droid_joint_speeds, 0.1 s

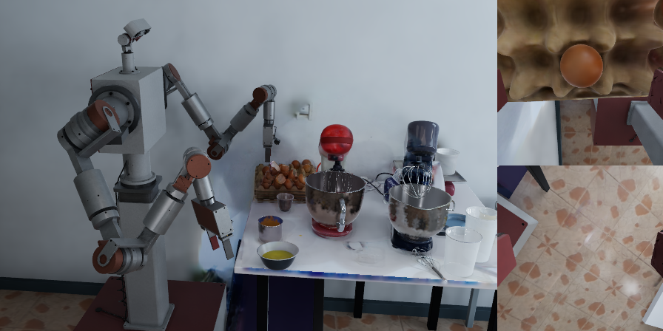R joints 127 -58 -92 -115 43 131 -18, 394 -432 145, 25 1 -97, 59 -79 15, 84. L joints -121 -87 104 -110 -18 138 -25, 473 417 153, -1 -2 -100, 2 -100 2, 84. Camera 608 -1715 886, -10 93 -34, 99 10 0

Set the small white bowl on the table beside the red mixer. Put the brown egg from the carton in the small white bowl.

[0.00, -0.09, 0.04, 0.16, -0.04, -0.11, 0.08, 0.07, 0.07, 0.01, 0.00, -0.01, 0.01, -0.05, -0.02, 0.02]
